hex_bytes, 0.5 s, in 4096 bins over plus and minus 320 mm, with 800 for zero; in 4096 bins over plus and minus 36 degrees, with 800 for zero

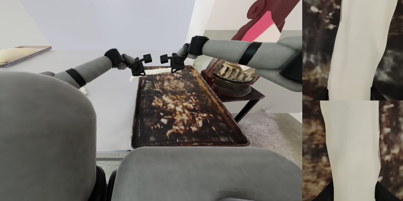R 144 287 568, -17 87 45, -5 -47 88, 28. L -49 303 559, 48 72 50, 23 45 -86, 30. Base. Camera 422, 0 72 70, 100 0 0

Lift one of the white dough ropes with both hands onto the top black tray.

5A99B68D86897BC7F2B459716B5A618F68A38BEAF48008007FD
